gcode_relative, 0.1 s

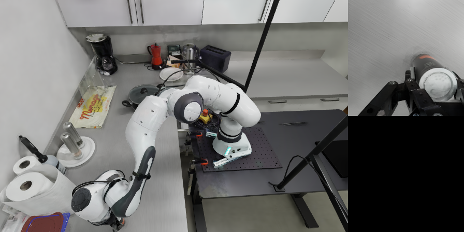R 589 359 56, -12 -7 -99, -50 87 0, 40. Camera 347 608 983, -5 -70 -72, -100 7 0

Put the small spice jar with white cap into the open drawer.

G91 G1 X-2.4 Y-3.0 Z21.8 A0.0 B0.0 C0.0 S0.7
